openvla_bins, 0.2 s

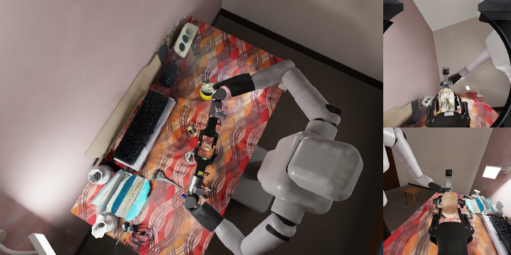R 72 85 1024, -26 96 -11, -96 -27 -8, 51. L 71 100 1001, 28 -95 -12, 96 27 7, 70. Camera 1252, 0 -20 -98

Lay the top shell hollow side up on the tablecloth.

128 128 128 128 128 128 157 128 128 128 128 128 128 234
